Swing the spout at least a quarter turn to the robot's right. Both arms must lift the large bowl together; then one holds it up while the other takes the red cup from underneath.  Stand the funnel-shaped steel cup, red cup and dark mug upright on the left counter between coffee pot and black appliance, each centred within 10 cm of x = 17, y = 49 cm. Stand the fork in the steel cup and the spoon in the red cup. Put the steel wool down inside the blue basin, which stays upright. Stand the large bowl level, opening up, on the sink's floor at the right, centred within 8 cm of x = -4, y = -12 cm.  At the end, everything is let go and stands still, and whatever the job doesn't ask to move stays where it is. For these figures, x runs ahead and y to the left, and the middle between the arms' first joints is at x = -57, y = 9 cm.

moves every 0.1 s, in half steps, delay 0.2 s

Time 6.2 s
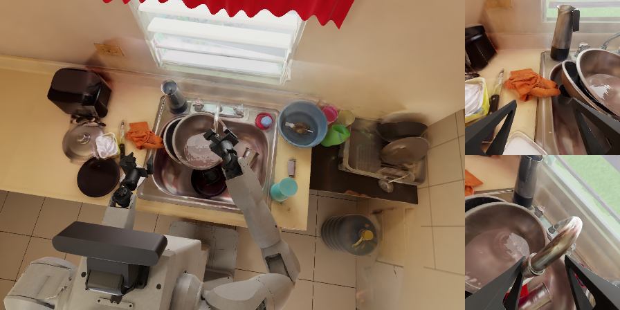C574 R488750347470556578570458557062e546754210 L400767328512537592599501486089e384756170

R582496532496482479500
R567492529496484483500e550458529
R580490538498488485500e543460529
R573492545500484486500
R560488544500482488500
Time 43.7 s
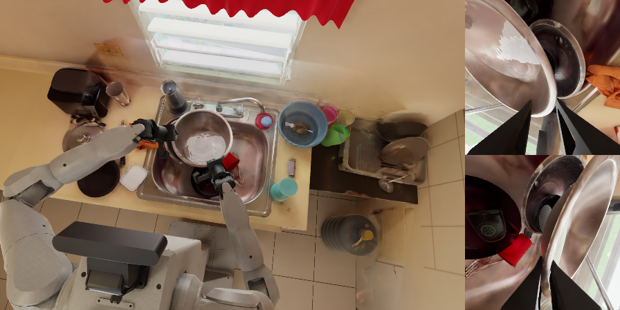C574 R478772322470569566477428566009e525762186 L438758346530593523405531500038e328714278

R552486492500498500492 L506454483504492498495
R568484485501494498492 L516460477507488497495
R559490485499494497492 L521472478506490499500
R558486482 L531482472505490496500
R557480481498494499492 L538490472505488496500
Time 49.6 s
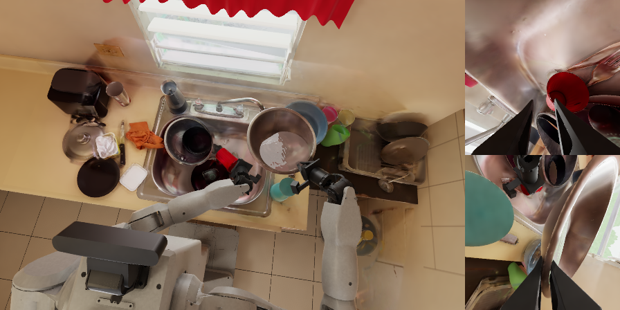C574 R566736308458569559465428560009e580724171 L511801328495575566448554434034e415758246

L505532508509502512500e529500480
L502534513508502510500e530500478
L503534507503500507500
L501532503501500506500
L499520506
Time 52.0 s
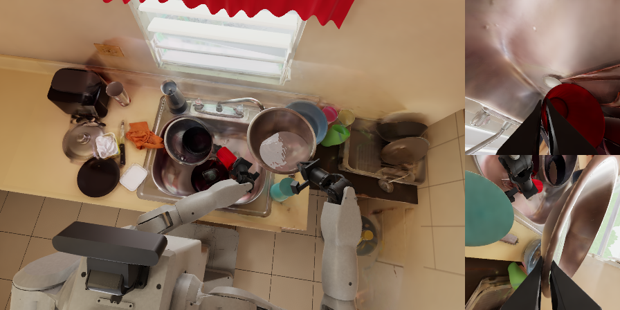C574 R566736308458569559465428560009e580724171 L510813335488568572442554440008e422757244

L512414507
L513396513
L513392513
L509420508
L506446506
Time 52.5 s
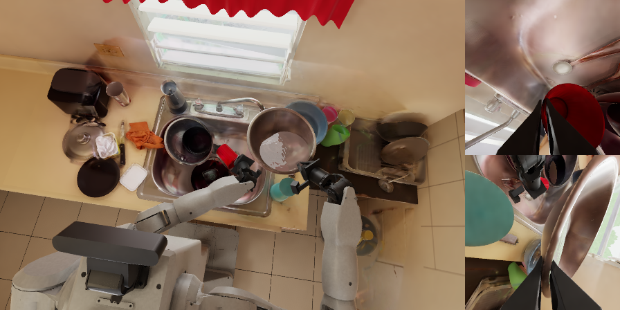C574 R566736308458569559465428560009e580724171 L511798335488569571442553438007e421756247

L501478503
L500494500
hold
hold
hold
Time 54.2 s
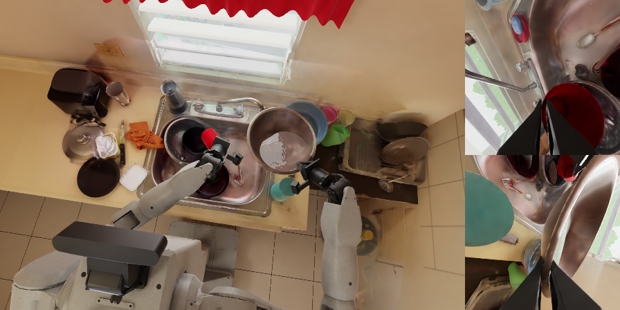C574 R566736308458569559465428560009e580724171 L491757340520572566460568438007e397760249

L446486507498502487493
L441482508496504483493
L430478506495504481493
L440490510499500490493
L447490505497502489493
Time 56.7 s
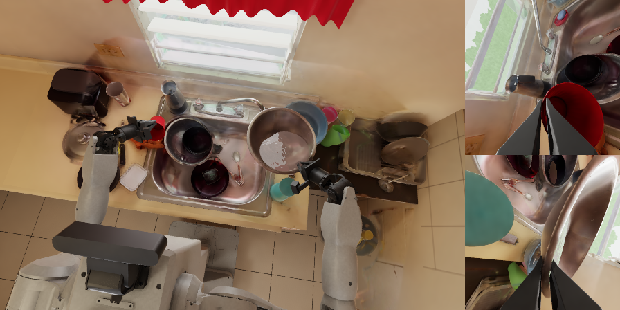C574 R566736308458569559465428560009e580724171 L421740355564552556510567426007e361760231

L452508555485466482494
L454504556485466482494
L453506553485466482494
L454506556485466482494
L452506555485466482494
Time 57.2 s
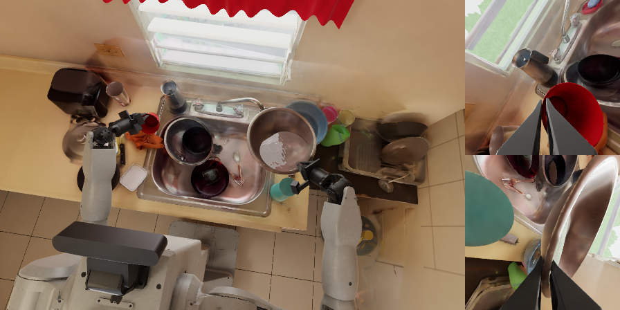C574 R566736308458569559465428560009e580724171 L409743367554552566540553425007e368761234

L454506556485466482494
L454504556485466482494
L454506556485466482494e531494541
L454506556487466483494e534492544
L455508554485466482494
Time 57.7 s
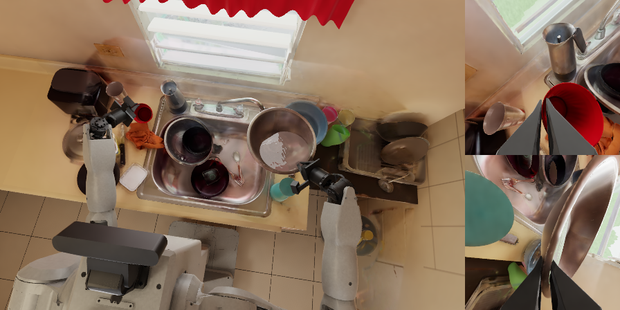C574 R566736308458569559465428560009e580724171 L396746380541555573568536436007e377761242

L459508555485466482494
L471516558485466482494
L480522558485466482494e582480558
L492532559485466482494e595476559
L508534556487470480494
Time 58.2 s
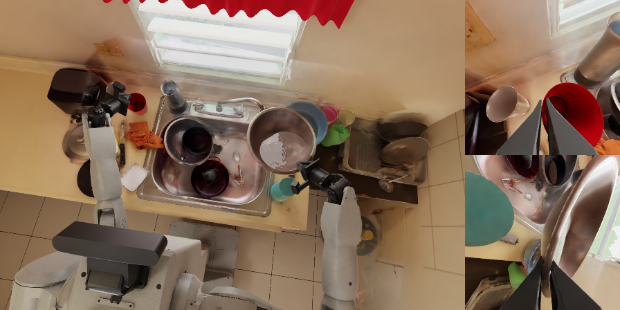C574 R566736308458569559465428560009e580724171 L384751394525560576588518456007e387758253

L519520538492484486494
L513518529495486490494
L499520525494484491494
L497526524492486490494
L509516520495492492494e537482523
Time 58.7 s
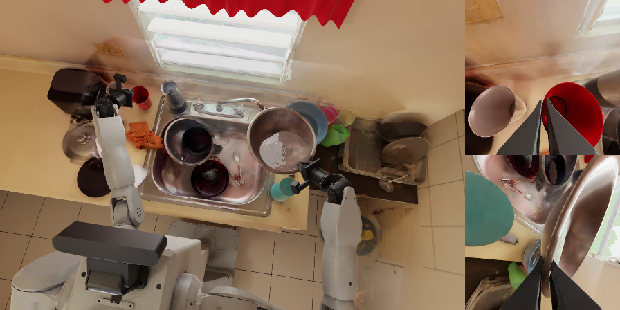C574 R566736308458569559465428560009e580724171 L383758404515565575597505475007e403753262

L509510515499494494494e534486517
L507510511500496496494
L508512510499498497494
L500514507498496496494
L499510506
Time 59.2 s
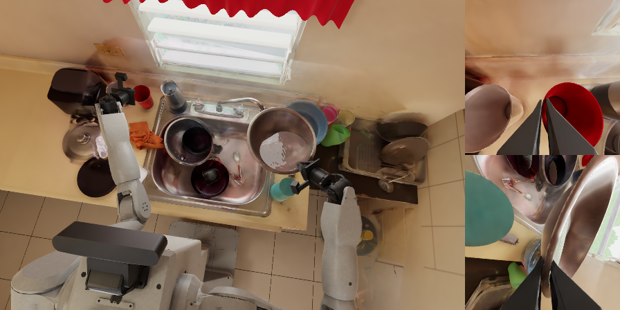C574 R566736308458569559465428560009e580724171 L384763407513567573598500482007e409750267

L503508507
L505512503
L504510500500500500518
L503508499498500499518
L503508499498500499515
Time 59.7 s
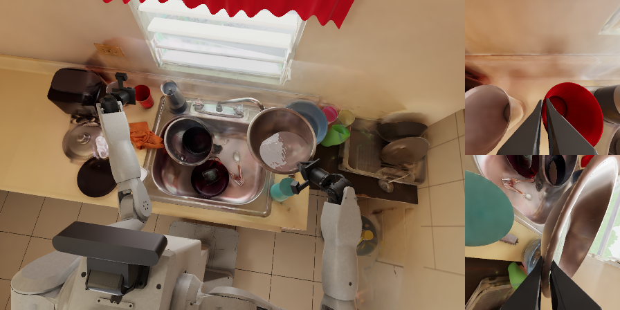C574 R566736308458569559465428560009e580724171 L383764408513567573599499484008e410749268

L501506498
hold
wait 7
L500488496
L499476490
L498452477
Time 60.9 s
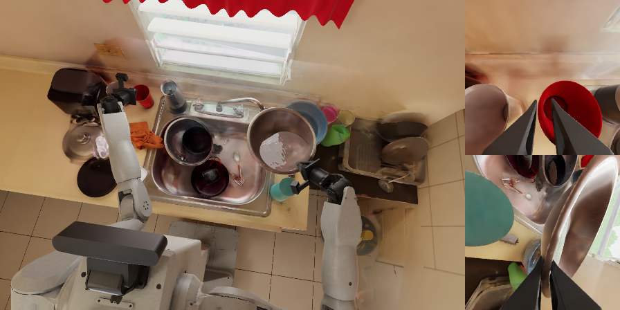C574 R566736308458569559465428560009e580724171 L383765408513567573599499484023e410750267

L498436468502502501500
L504434460506510506506
L505442454507514511506
L514470450508522514500
L528490451509528515500
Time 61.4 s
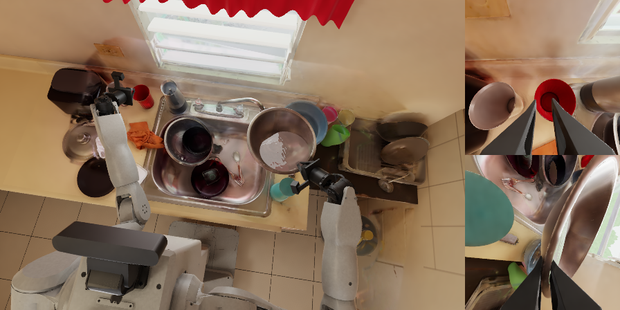C574 R566736308458569559465428560009e580724171 L385753401516566574598500479026e408752263

L539504451510534518500e470528446
L533510450509532520500e474526446
L535506451512532519500
L544504452513536517500
L538504450510534518500
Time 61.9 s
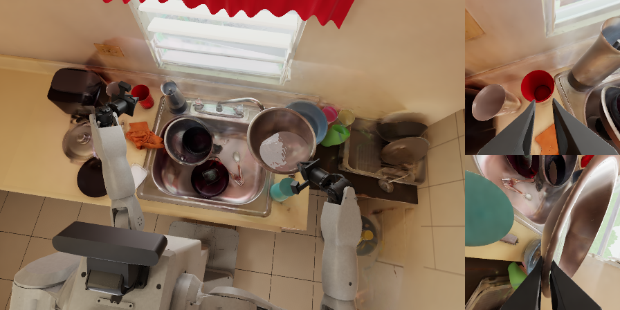C574 R566736308458569559465428560009e580724171 L393751390526562574588515456027e401758252

L535506451509534520500
L537504452512534519500
L538504453513534517500
L539506451510534518500
L539506451510536518500
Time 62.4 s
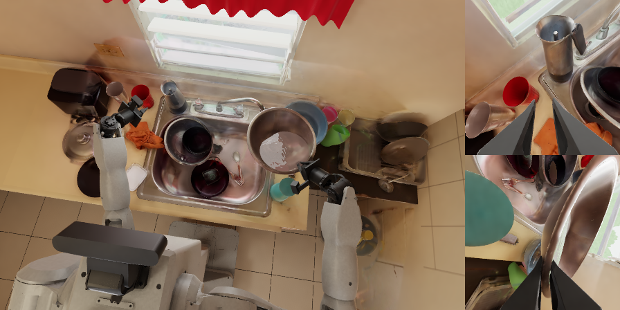C574 R566736308458569559465428560009e580724171 L404751378539560570568533434027e392762242

L538502453512536519500
L538502453512534519500
L541506453512534519500
L541504453511534516500
L539504451511534516500
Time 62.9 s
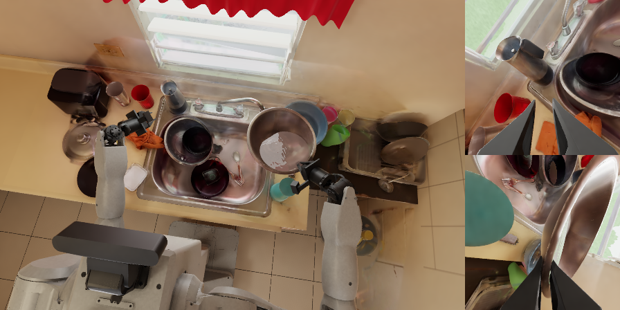C574 R566736308458569559465428560009e580724171 L415752367551560562539548422027e382763234

L539504451510536518500
L541504453512536519500e447492491
L538502453512534519500
L536502454512534519500
L538502453513536517500
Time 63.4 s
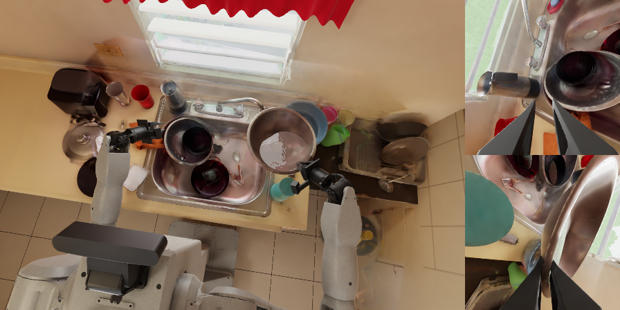C574 R566736308458569559465428560009e580724171 L426753355559562551507559420027e372763230

L540504454513536517500
L538504453510534518500
L540504454510534518500
L543502456512534519500
L553506464509530520500
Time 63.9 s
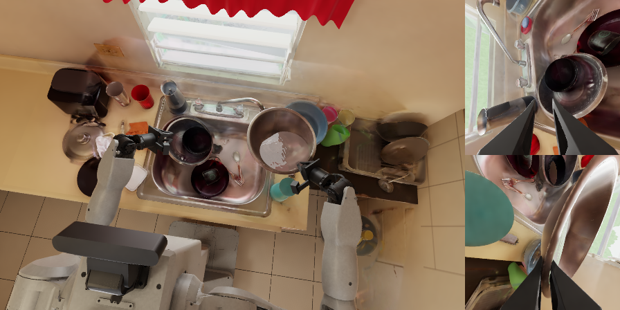C574 R566736308458569559465428560009e580724171 L437754343564567538474565429027e364761230

L558512470506524520500
L545508483504516512500
L547510489503512511500e509496531
L554518489498510515500e516496538
L568524485498514518500
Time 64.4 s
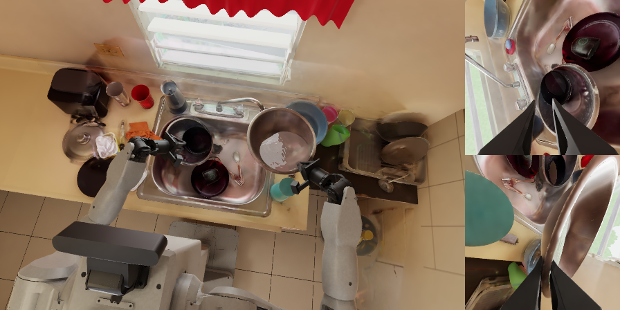C574 R566736308458569559465428560009e580724171 L450757334561574528451563440027e363759235

L542506497501508510500
L540506499501506510500
L552518492499508513500
L569528486497512517500
L555510491497508508500
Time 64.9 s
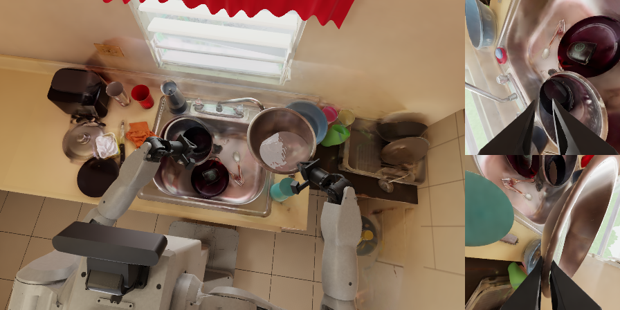C574 R566736308458569559465428560009e580724171 L461762331553582522439556444027e368759242

L549508497499506509500e521490541
L553516495499508513500e522486549
L566526492498512518500
L547510501500506512500
L550508496500506512500
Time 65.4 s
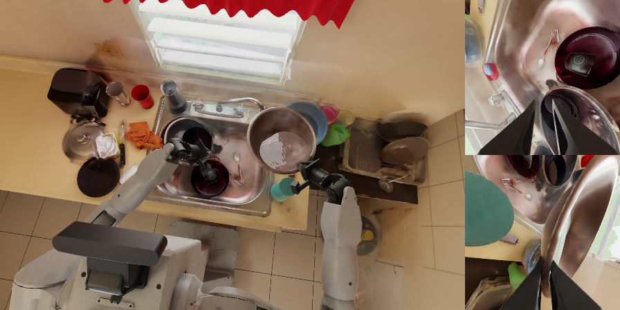C574 R566736308458569559465428560009e580724171 L476768327546588515428546448027e375758250

L558516489499510513500e534484544
L568526488497510517500e540480553
L551510497499508509500
L546510502501506510500
L550526496499510516500
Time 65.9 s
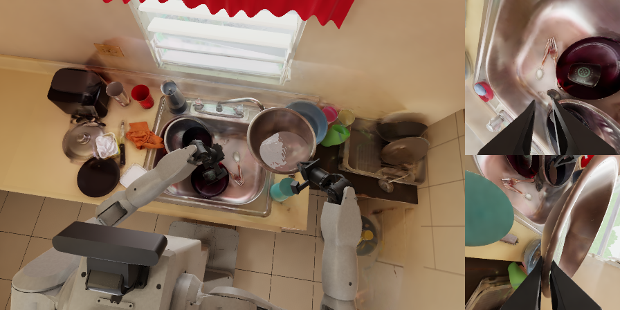C574 R566736308458569559465428560009e580724171 L490774323536593509419536453027e385755259

L561540486497512520500e550476545
L563542485497514517500e545474544
L547546501498512518500
L532550513499508516500
L527560502499510516500
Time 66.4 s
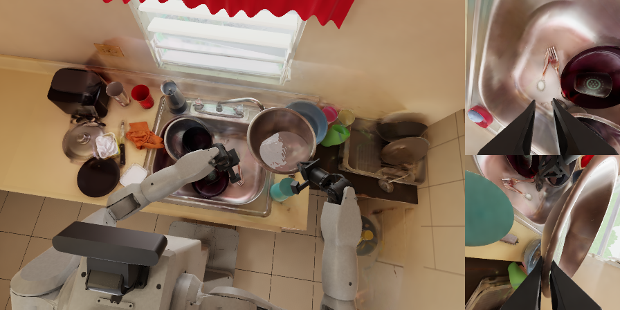C574 R566736308458569559465428560009e580724171 L503782319524597505411524461027e396752266

L523570493497512517500e532482524
L519570495497512517500e530480528
L509542508500506512500
L507528516502504508500
L510530506499506509500
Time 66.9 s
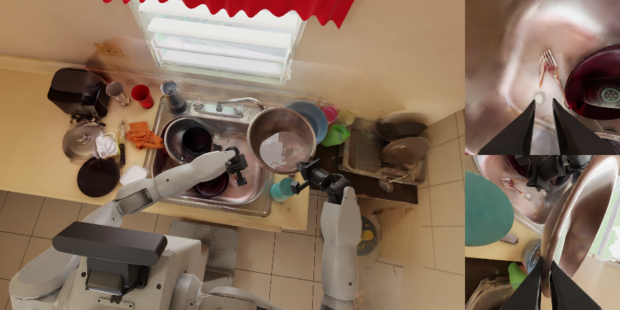C574 R566736308458569559465428560009e580724171 L508799318510599500406510468027e405748271

L510536499499506509500e522484518
L510528499499506506500e515484518
L505520503500504504500
L502512513501500506500
L503512507
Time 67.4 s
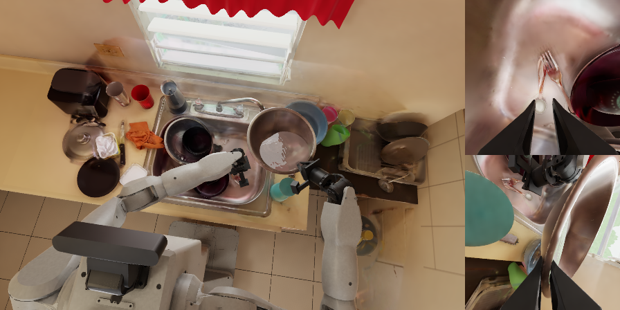C574 R566736308458569559465428560009e580724171 L510806318504600499404504473027e409746273

L506512501501504503500e508488514
L506514499e506486518
L500512504500502504500
L498506511
L500502507
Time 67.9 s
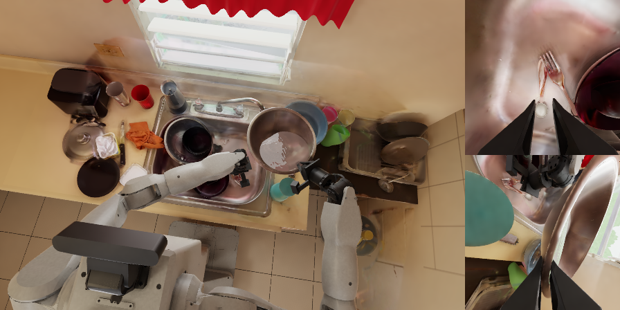C574 R566736308458569559465428560009e580724171 L511810318502600499403501474027e411744275

hold
hold
hold
hold
hold
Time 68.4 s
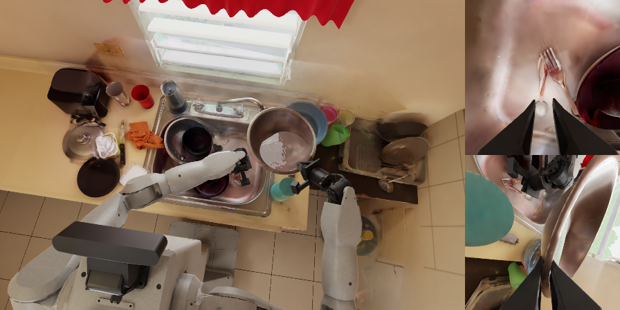C574 R566736308458569559465428560009e580724171 L511811319501600499404500474027e412744276

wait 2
L500510500
L500520500
L500538500500502500500
L501550498
L499538497
L500534493e509496501
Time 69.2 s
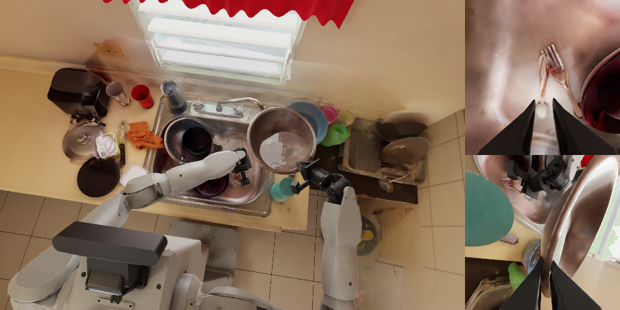C574 R566736308458569559465428560009e580724171 L511814321501600500403501474027e413743276

L502530497499502502500e510496504
L502528501
L502520504
L503516502
L500516500
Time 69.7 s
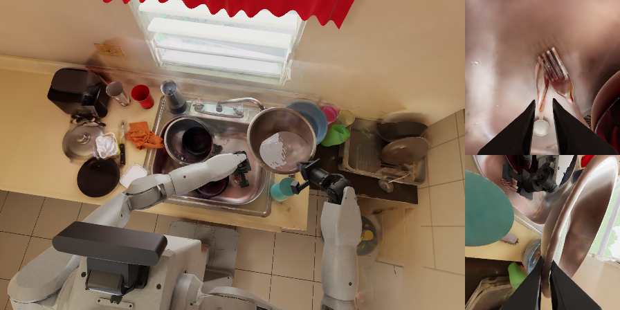C574 R566736308458569559465428560009e580724171 L511823320500600499403500475027e416743275

L501516498
L499514497
L499512497
L502512497
L500512496
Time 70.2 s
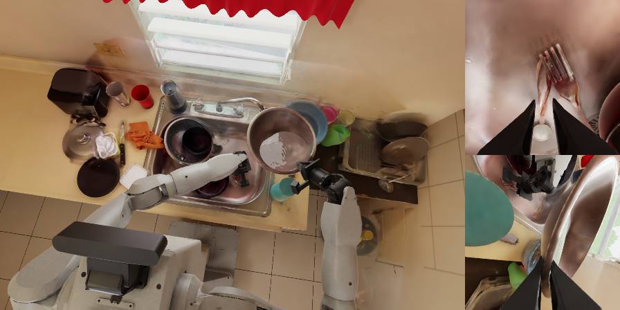C574 R566736308458569559465428560009e580724171 L511826321500600499403500475027e417743275

L500510496e499496506
L500510496501500498472e496496507
L499508497499500497472
L494508494499500502484
L491508495499500502485
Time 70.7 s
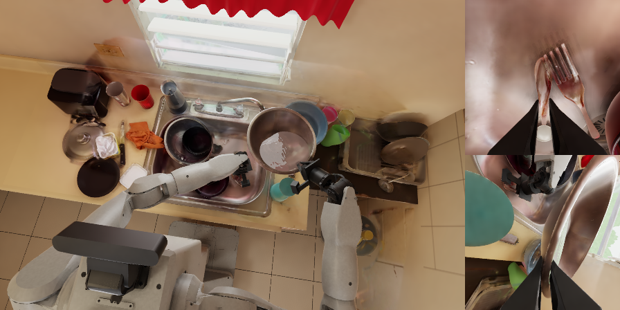C574 R566736308458569559465428560009e580724171 L513826321501600500403501476016e418742276

L491508495499500502485
L493508496
L493508496
L495506497
L495506497
L495506497
L495506497
L495504497
L495504497
L497504498
L497504498
L497504498
L497504498
L497504498
L497504498
L497504498
L497504498
L502500501
L508496503
L520482510
L530466516
L537430520
L543398526
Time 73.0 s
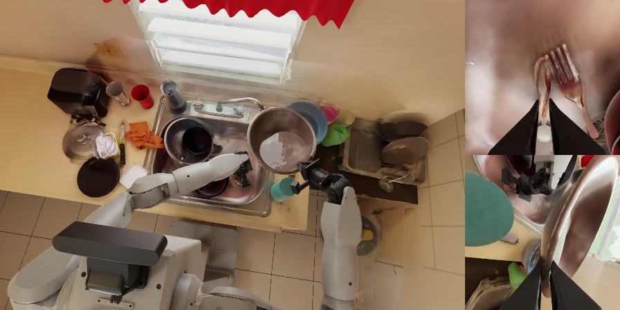C574 R566736308458569559465428560009e580724171 L513826321499600499403499476016e419741276

L544376532504500493490
L539368536505500491490
L528396527504502493490e491466541
L518428520504500493490e490470536
L511458521505500496490
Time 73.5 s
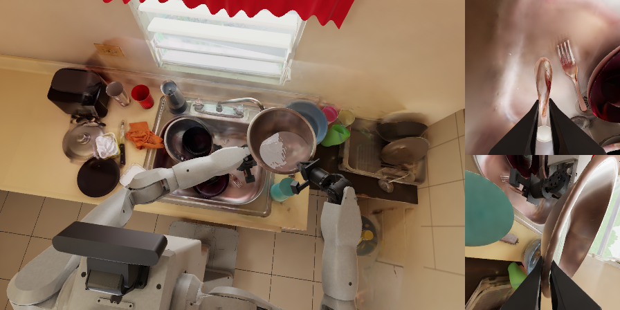C574 R566736308458569559465428560009e580724171 L517808323498600497403498476016e420738280

L511472516
L515476509
L516476508
L518478509
L515482507
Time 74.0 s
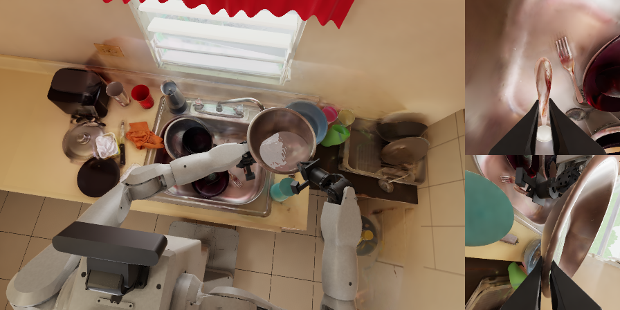C574 R566736308458569559465428560009e580724171 L516803324499600498403498476016e418735284

L510486506
L508492503
L504496500
hold
hold
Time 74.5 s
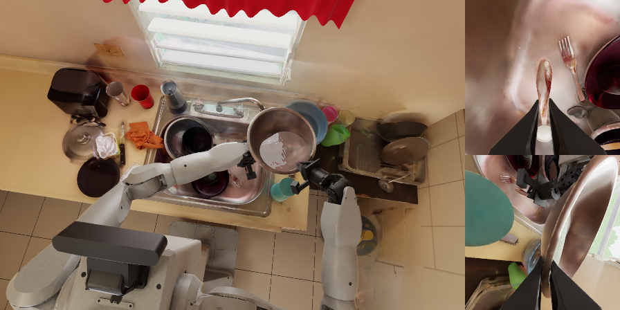C574 R566736308458569559465428560009e580724171 L518801325500600499403500476016e418734285

hold
L497488501501498498490
L493476503501494494490
L485448505503490488490
L473432509502486485490
L463412515503480480490e418492527
L459402517502478478490e410490527
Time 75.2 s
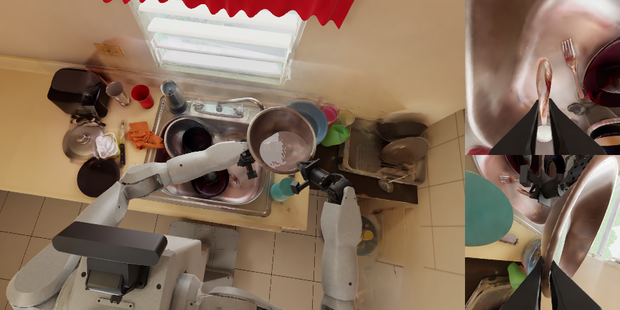C574 R566736308458569559465428560009e580724171 L518793325507600501404507472016e413734286

R504502498 L454392521504478474490
L455388527506476475490
L445408517503476476490
L434428511503478476490
L424458509501482479490e400504487
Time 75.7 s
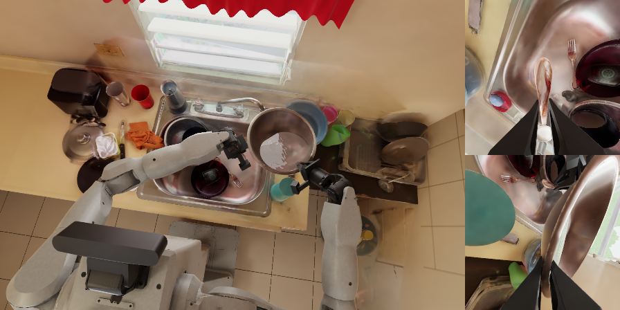C574 R566736308458570558464429560009e580724171 L510766330527596507415527454016e394733290

L417482512501484484490e400504483
L418486518501484487490
L421486517502482485490
L423492511501484484490
L422496508500486486490
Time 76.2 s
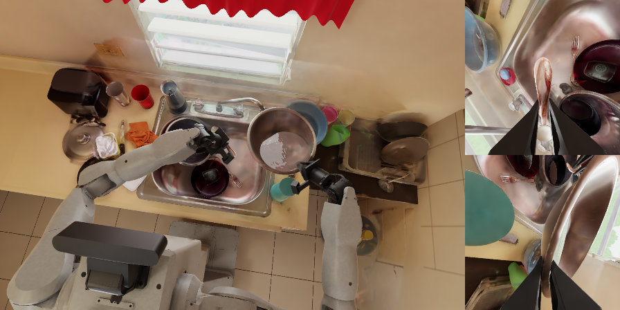C574 R566736308458570559465428560009e580724171 L494754334542589515429543443016e374735287

L443504505500490493490
L444500508500490493490
L440490510501488487490
L427484511502486482490
L437506511500488493490
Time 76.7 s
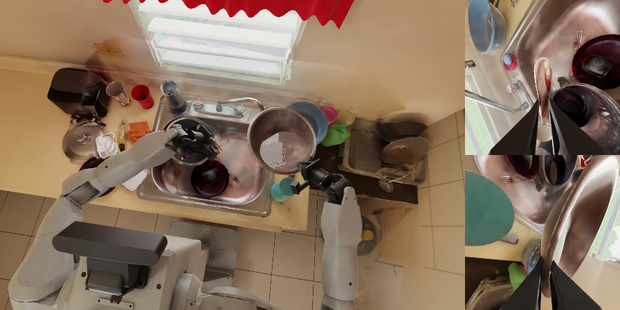C574 R566736308458570559465428560009e580724171 L480751337551583520441551437016e359736279

L440508505497490493490
L440494505500490488490
L428484510502486482490
L438504509500488493490
L444508503498490492490
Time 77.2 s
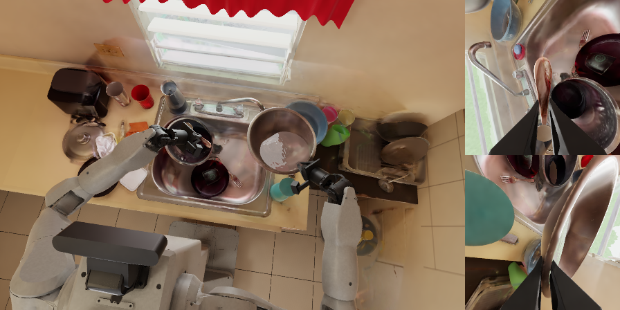C574 R566736308458569559465428560009e580724171 L466746340559576527456559433016e346737270

L443498505500490488490
L428488510502486485490
L439504507500490493490
L446504504498492492490
L444496503498490487490
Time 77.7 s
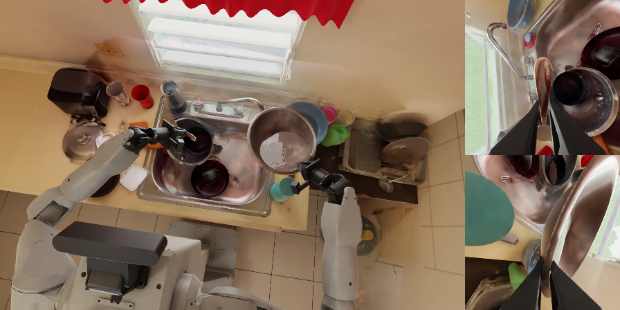C574 R566736308458569559465428560009e580724171 L450743345563569536470564430016e334735260

L428488510502486485490
L442504506500490493490
L449506503498490492490e474498458
L445494509500488486490e476500455
L431490516501484484490
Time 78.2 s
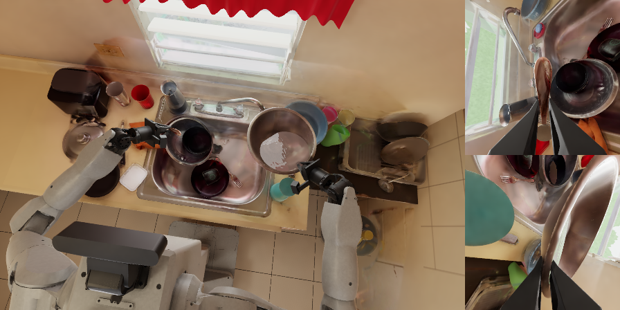C574 R566736308458569559465428560009e580724171 L437741347566562542483567428016e325733250

L431502521493484484490
L437502529493482481490
L454502528494484487490
L466500536491482485490
L472496549488478478490
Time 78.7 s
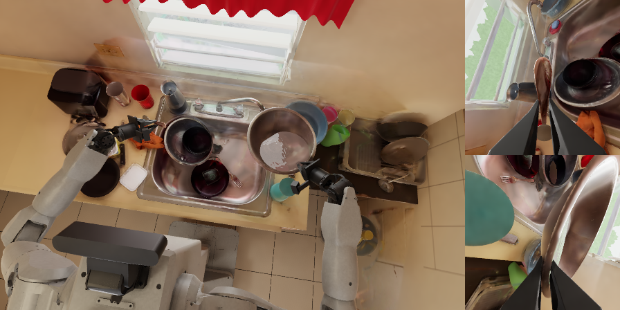C574 R566736308458569559465428560009e580724171 L422736354568552551504568426016e321733242

L480496540492484483490
L477500545491482485490
L475492555487478480490
L480492544491482485490
L479492548492484483490
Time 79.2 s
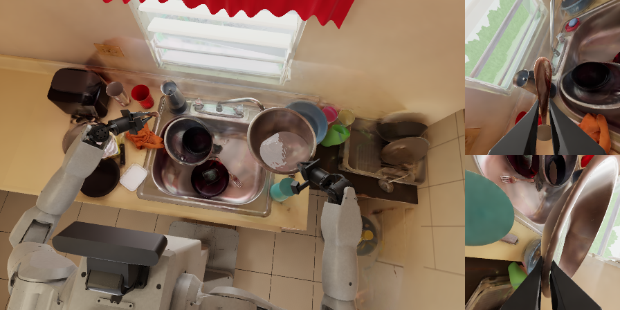C574 R566736308458569559465428560009e580724171 L416735363567547557525559423016e325737242

L476490554489480479490
L479494546491482485490
L482492545491482485490
L478488555489480479490
L482494545492484483490
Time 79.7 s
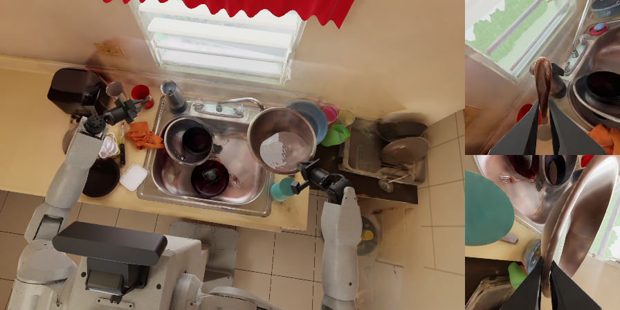C574 R566736308458569559465428560009e580724171 L410733376563543565545547425016e334742246

L482492548492484483490
L478490555487480480490
L479494546491482485490
L483488546493484484490
L479488553489480479490
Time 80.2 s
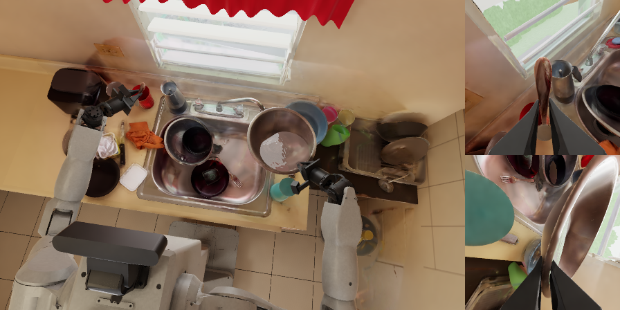C574 R566736308458569559465428560009e580724171 L404732388558540571564532430016e342746251

L482494545489484484490
L489494548492484483490
L486498557489480479490
L484520568485474474490
L497530562487478475490
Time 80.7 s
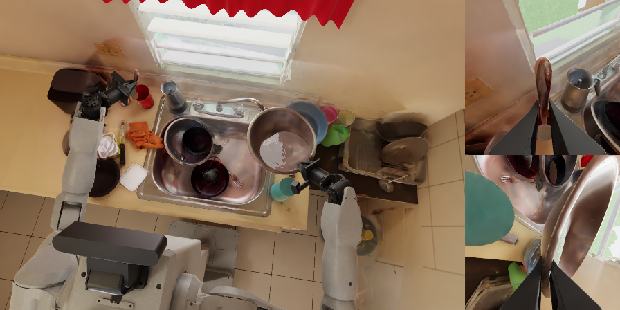C574 R566736308458569559465428560009e580724171 L399730399552538577577518439016e351747257

L504552543492486483490
L507570528493490489490
L500556514495494492490
L498560503
L500562500
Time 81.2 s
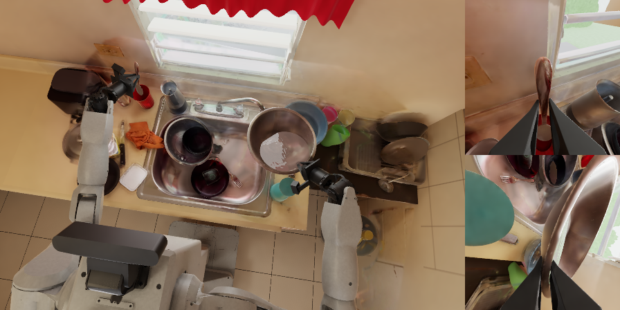C574 R566736308458569559465428560009e580724171 L397739411545537581587501451016e365750263

L499566497
L500552496
L502542497
L503534499
L503532499
